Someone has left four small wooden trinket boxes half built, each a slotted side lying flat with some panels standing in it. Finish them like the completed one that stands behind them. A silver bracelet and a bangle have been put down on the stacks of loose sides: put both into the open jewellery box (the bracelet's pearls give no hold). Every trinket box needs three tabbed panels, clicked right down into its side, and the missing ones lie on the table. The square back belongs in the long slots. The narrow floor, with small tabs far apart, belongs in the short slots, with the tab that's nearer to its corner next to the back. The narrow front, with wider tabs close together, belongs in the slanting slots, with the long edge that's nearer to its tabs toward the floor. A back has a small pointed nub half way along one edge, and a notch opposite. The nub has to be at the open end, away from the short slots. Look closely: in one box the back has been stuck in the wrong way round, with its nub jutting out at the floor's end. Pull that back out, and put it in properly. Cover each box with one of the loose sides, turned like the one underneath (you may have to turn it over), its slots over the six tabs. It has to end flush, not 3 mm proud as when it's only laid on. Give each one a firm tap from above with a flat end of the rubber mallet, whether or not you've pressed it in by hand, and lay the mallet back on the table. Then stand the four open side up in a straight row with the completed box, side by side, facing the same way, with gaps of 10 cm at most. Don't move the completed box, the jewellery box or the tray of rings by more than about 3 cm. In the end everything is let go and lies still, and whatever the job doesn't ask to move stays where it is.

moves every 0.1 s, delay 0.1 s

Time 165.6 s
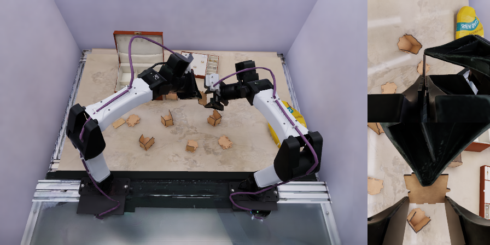C562 R525687378416552518503471596064 L521684380560567543579442481002

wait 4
R500500499
R500501498500499500500
R507498493498498500500
R514496488497498499500
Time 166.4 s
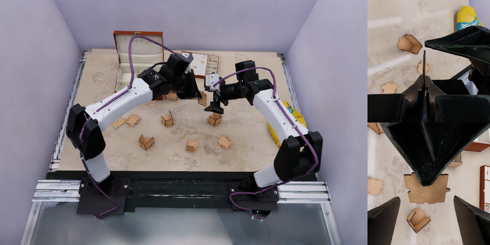C562 R525687378416552518503472596079 L521684380560567543579442480002

R526489483494500499500
R536479483493503500500
R532480484488513501500 L499500499499500500498
R524486482484521501500 L498502499499500501499
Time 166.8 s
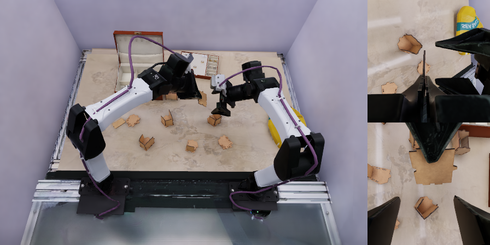C562 R534688376419557518507479598079 L521684380560567543579442480002

R514502471475530502500 L490511492496499508499
R513518464466537501500 L481520486494499515499
R514529460461543502500 L466534470490500528498
R513530461462545503500 L455544458487501539499
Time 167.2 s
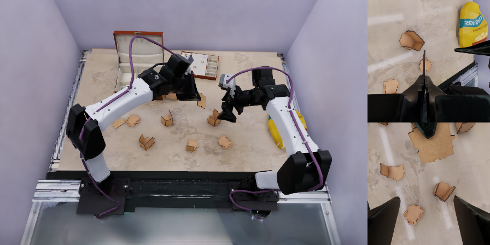C562 R540689367425561526533501594079 L520686377557571541582446481002

R512530461464547504500 L450546451487503547498
R512528462466549505500 L450547450488505550498
R511527464469549506500 L459549458491506546498
R511527465471549507500 L465549464493506542498
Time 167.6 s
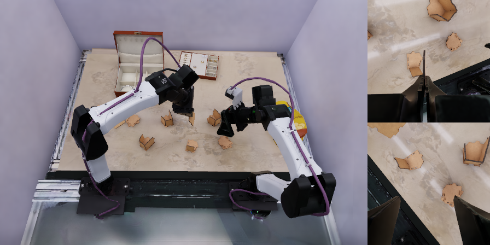C562 R544699352436570531568531566079 L511695363532590530594473479002

R510525469476543507500 L477546478496504529498
R508522473480538506500 L489541491499503518498
R506517480485530505500 L492541500500500511498
R505515483488524505500 L493545503500499509498
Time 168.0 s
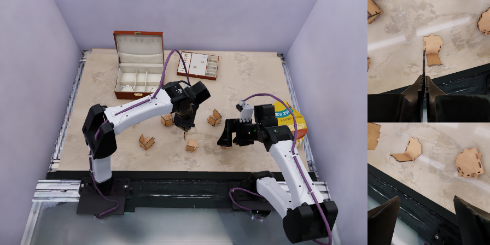C562 R547707341446575538584546527079 L507706354514596524596493473002

R504511488491517503500 L492543503500499509498
R503509490493513502500 L491538502500499509498
R502507494495509501500 L490529502500499508498
R501506495497506501500 L489524501499499509498
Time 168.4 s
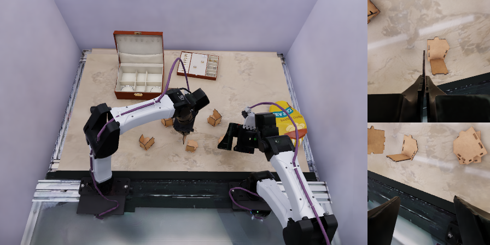C562 R548709337450576542586551509079 L506715354511597524596495473002

R501505496498504501500 L489519501499499509498
R501504497 L490516501499499509498
R501503499 L489515501499499509498
R501503499 L489515501499499509498
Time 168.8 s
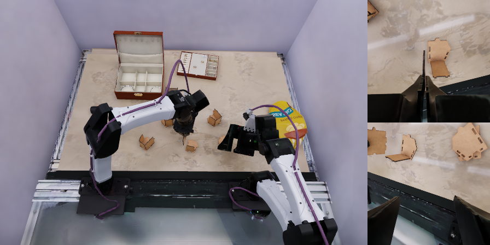C562 R548710336451576542585552506079 L506717354511597523596496473002

R500503500 L489515501499499508498
R500503499 L489515501499499508498
R500502500 L490513501499499508498
L491509500500499506498
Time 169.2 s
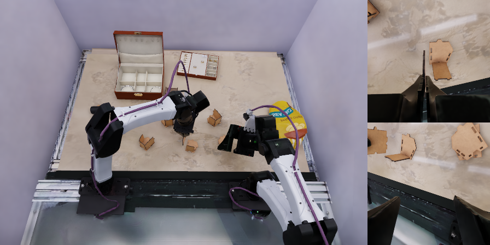C562 R548711335451576542585552505079 L506719354508597523596498473002

L492503499500499504498
L494499499
L496498498
L498498498
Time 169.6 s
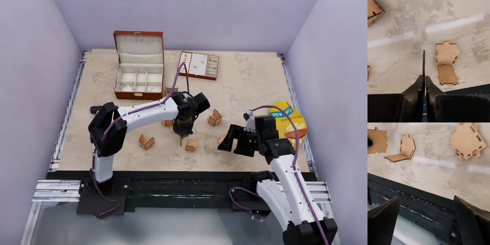C562 R548711335451577542585552504079 L504721354504597523596503474002

L499498499
L501497500
L501496500
L501496500
L501497500
L502497500
L502497500
L501497500
L501497500
L501497500
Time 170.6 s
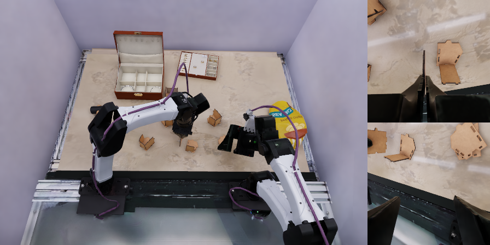C562 R548711335451577542585552504079 L503721354503597523596503474003

hold
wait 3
L505502499
L510503499501499499498
L516504498
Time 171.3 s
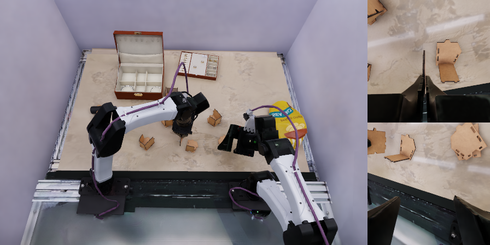C562 R548711335451576542585552504079 L503720354504597524597503474003

L520505497502500498498
L520505500
L519508503503500499498
L517510506503499499498
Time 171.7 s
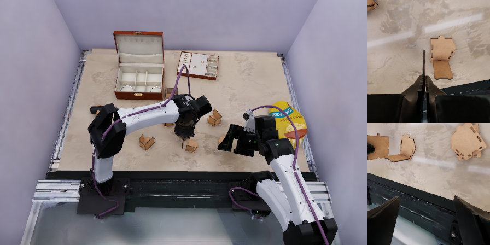C562 R548711335451576542585552504079 L506720351505597523596502474003

L515510507503499499498
L513511507
L510512507
L509512506
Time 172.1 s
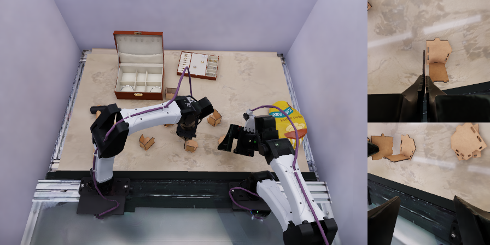C562 R548711335451576542585552504079 L508721351506597524597501475003

L507514505
L505516504
L503516503
L502515503
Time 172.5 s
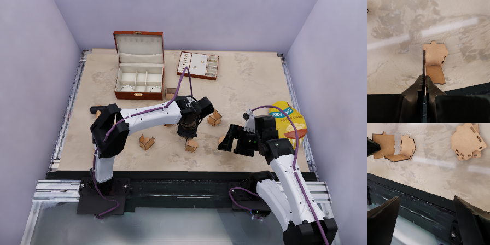C562 R548711335451576542585552504079 L509722352507596526597499475003

L503514503
L503513503
L503513503
L502512502
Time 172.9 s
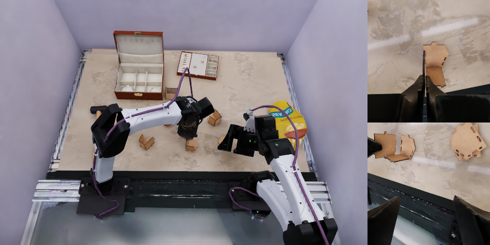C562 R548711335451576542585552504079 L509723352507596526597500475003

L502506501
hold
hold
hold
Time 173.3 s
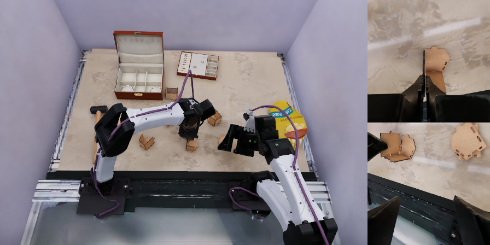C562 R548711335451576542585552504079 L510726352505596526597501475003

hold
L500500499
hold
L500502499499500500498
L500503499
L499504499
L500505499
L499506499
L500505499
L500506499
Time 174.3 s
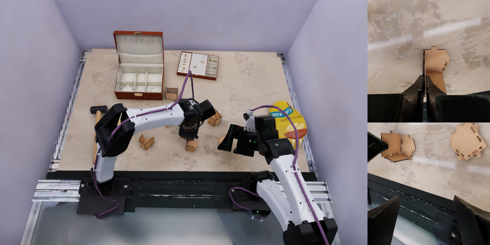C562 R548711335451576542585552504079 L510726352506596526597501475003

L500506499
L500505499
L500505499
L500504499
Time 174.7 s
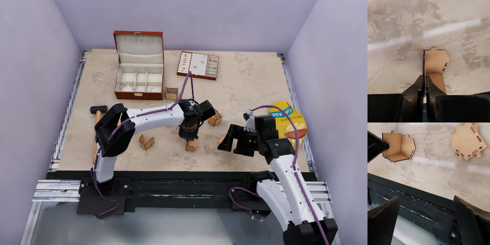C562 R548711335451576542585552504079 L510727352506596526597501475003

L499504499
L500504499
L500504499
L500503499
L500503499
L500503499
L500503500
L490517494496500506498
L480531489494500511498
L470543484491500516498
L459554478488500521498
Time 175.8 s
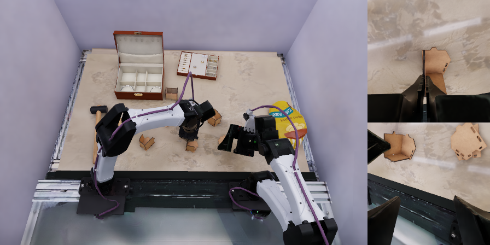C562 R548711335451576542585552504079 L510728352505596526597501475002

L450563473486501526498
L443569469484501529498
L437573466482501531498
L431577462481501534498
L431577462481501534498
L432577462481501534498
L432576463481501533498
L433576463481501533498
L452557474486501524498
L472537484491500515498
L488510494496500506498
L504484502501500498498
L501485500
L500484500
L500487500
L500490500
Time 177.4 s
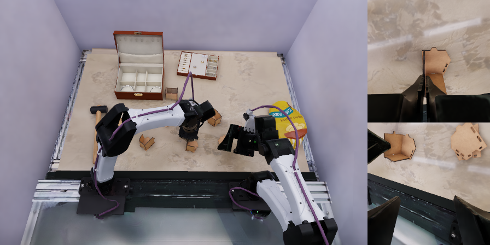C562 R548711335451576542585552504079 L510728352505596526597502475002

L500490500
L500490500
L500490500
L500490500
L500490500
L501491500
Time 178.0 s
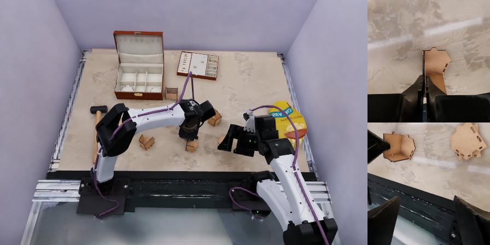C562 R548711335451576542585552504079 L510727352504597525597502475002

L502492501
L502495501
L501496501
L501497501
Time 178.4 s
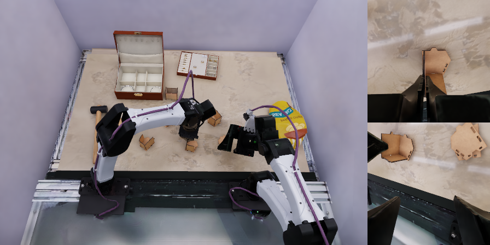C562 R548711335451576542585552504079 L510726352504597525597503475002

L501497501
L501497501
L501497501
L501497501
L501497501
L501497501
L501497501
L501497500
L501497501
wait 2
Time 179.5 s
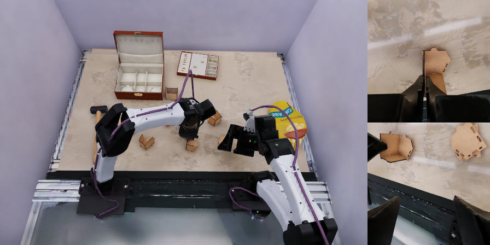C562 R548711335451576542585552504079 L510725352505597526597502475003

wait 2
L501505500
L501509500
L500511500
L499513500
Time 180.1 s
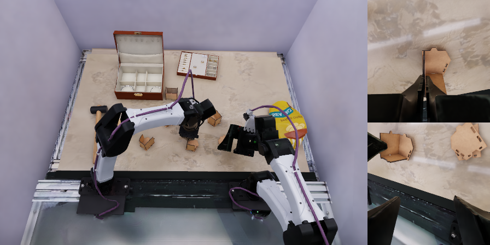C562 R548711335451576542585552504079 L510725353506596526597501475003

L497513498
L496512498498500503498
L495512497498500503498
L495512497498500503498
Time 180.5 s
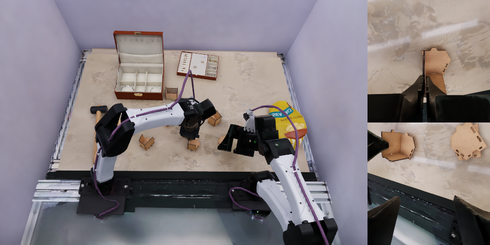C562 R548711335451576542585552504079 L511725353508596527597500475003

L495512497498500503498
L494512497498500503498
L494511498498500503498
L495510498499500503498
L498507499
L499506499
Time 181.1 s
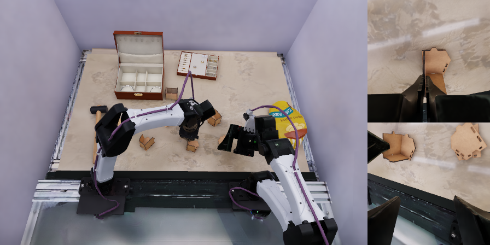C562 R548711335451576542585552504079 L510727352506596526597500475003

L498505500
L498504500
L499502500
L499502500
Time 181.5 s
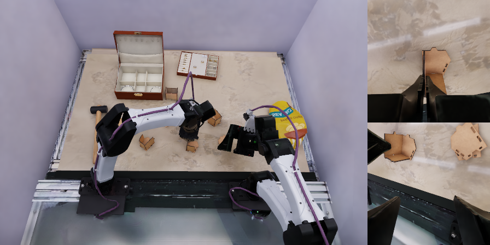C562 R548711335451576542585552504079 L510728352506597526597501475003

L499502501
L499502500
L499502500
L499502500
L499502500
L499502500
L499502500
L499502500500500501514
L499502501500500501512
L499502501500500501511
L500497501
L502492502
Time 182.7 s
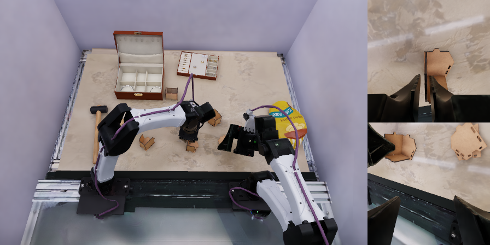C562 R548711335451576542585552504079 L509730352503597524597503475014

L502492502
L501492501
L500492500
L498487499500500500500
L496481498
L497473498
L499465500
L503464502
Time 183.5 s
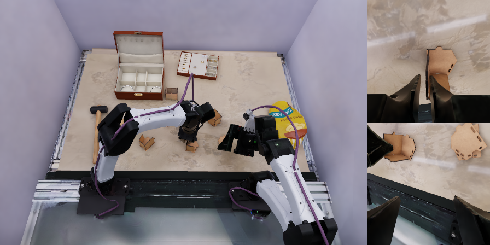C562 R548711335451576542585552504079 L508729351502597524597505475014

L503467502
L502474501501500498500
L501480500
L500484500
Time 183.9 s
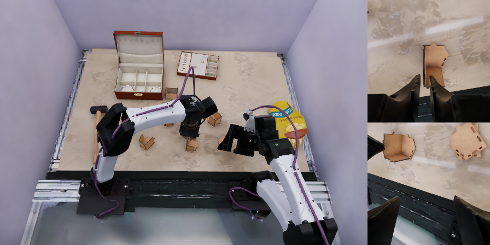C562 R548711335451576542585552504079 L510722352503597525597503475014

L501485500
L501487500
L501487500
L501488500
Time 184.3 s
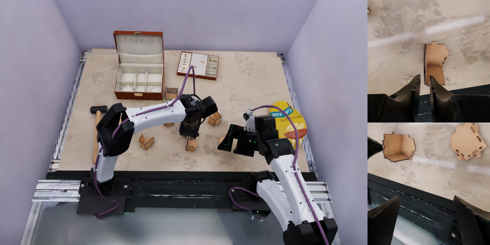C562 R548711335451576542585552504079 L510721352503597524597504475014

L501488501
L502489501501500497500
L501491500
L501494500
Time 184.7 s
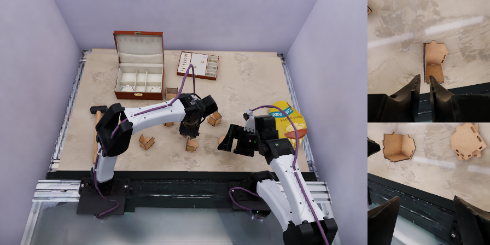C562 R548711335451576542585552504079 L510719352504597525597503475014

hold
L500502500
L500503500
L500503500
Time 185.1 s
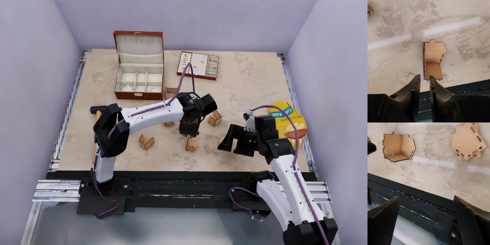C562 R548711335451576542585552504079 L510718352505596526597501475014

L500503500
L500503499
L500503499
L501503499
L500503499
L500503499
L500503499
L500503499
L500503499
L500503499
L500503499
L500503500
L498495498499501502535
L495488497498502503535
L487483501498507502526
L480480506499512500500
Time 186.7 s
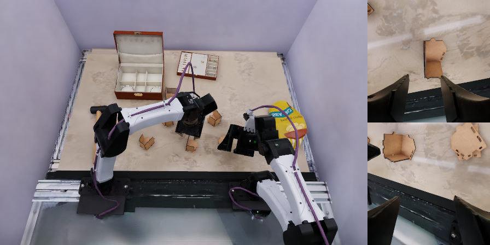C562 R548711335451576542585552504079 L510717352505597525596502473048

L459485512499518500500
L441486519499521499500
L426488521499524500500
L424489523499525499500
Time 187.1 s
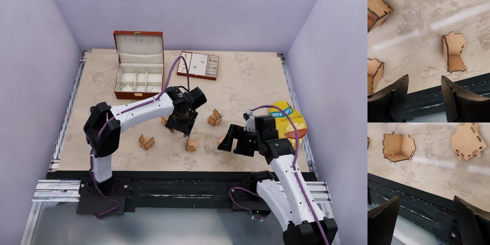C562 R548711335451576542585552504079 L497715356505598520592503461048

L425493522499527499500
L425496520498528500500
L425497520499528500500
L425497520499529500500
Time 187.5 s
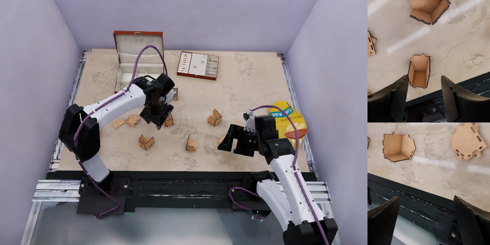C562 R548711335451576542585552504079 L472714364507598516584503445048

L424498518498529500500
L424498517498528501500
L425499517498526501500
L428500518499524501500
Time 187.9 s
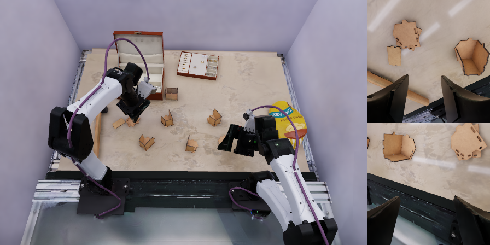C562 R548711335451576542585552504079 L447714373509599514572503431048

L447516518501517500500
L465531519502511500500
L486540512502506499500
L499544505500503498500
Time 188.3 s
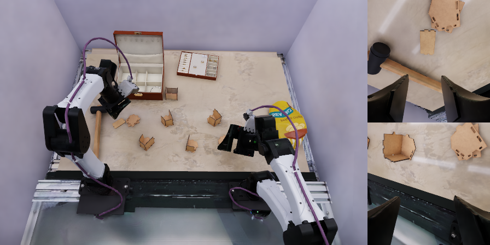C562 R548711335451576542585552504079 L428718378508599512564505423048

L503536500499502498500
L503527501
L503519499499500498500
L502514496
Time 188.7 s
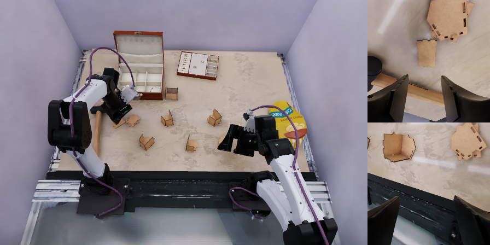C562 R548711335451576542585552504079 L428728377508599510562503422048

L502509496
L502506496
L502504497
L503503498
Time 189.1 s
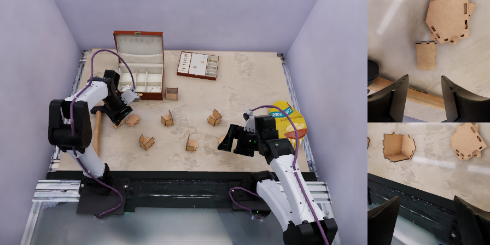C562 R548711335451576542585552504079 L428730377508599510562503422048

L503503497
L502503497
L502503497
L502503497
L501502498
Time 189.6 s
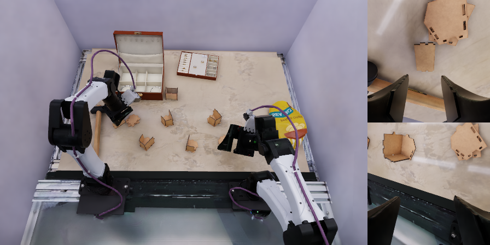C562 R548711335451576542585552504079 L428731377509599510562502422048

hold
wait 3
L499506502
L499511504502500500500
L500512504
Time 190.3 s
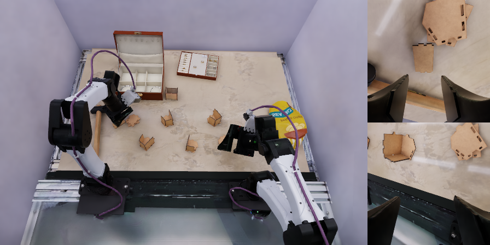C562 R548711335451576542585552504079 L429732377509599509562502422048

L500512503
L500509504
L500509503
L500506501
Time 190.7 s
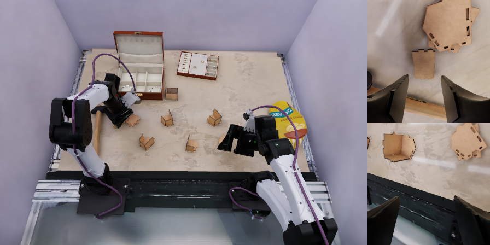C562 R548711335451576542585552504079 L428736377510599510562502422048

L500506501
L500506502
L500507501500500501500
L500507499
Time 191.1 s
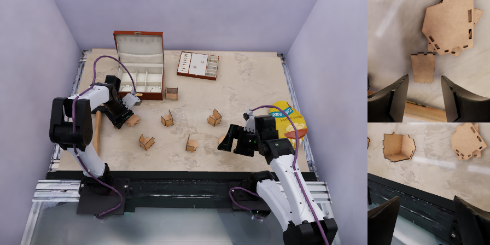C562 R548711335451576542585552504079 L428738376510599511562502422048

L500505500
L500502500
L500502500
L500502500
L500502500
L500502500
L500502500
L500502500
L500502500500500501460
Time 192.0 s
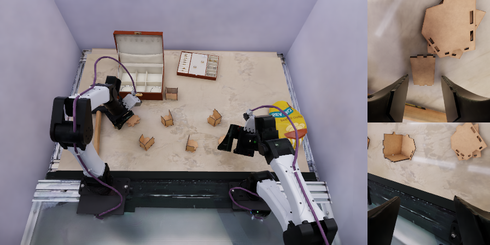C562 R548711335451576542585552504079 L428739376510599510562502422048

L500502500500500501460
L499502501500500501461
L499502501500501501471
L499502501500500501471
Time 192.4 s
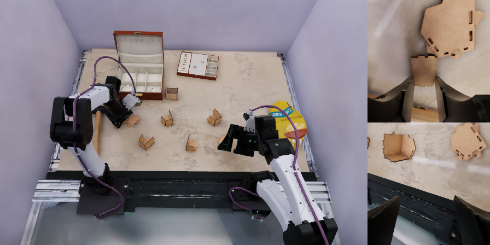C562 R548711335451576542585552504079 L429739376510599510563502422030

L499502501500500501471
L499502501
L499502501
L499502501
L499502501
L499502501
L499502501
L499502501
L499502501
R497497506500502500460 L499494496498501501490
R495494511501504500460 L499486490496501501490
R481484521502504500465 L501473490496501500490
